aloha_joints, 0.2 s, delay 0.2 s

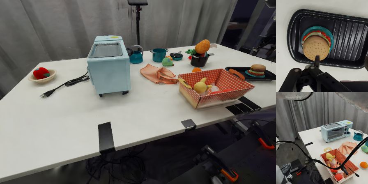R joints -39 28 -12 -101 10 129 -33, 435 -498 138, 1 1 -100, 37 93 2, 80. Camera 141 390 382, 73 -31 -61, -41 -91 -2
[-0.675, 0.497, -0.210, -1.756, 0.168, 2.248, -0.582, 0.91]

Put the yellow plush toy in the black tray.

[-0.556, 0.257, -0.248, -2.023, 0.100, 2.285, -0.271, 0.90]
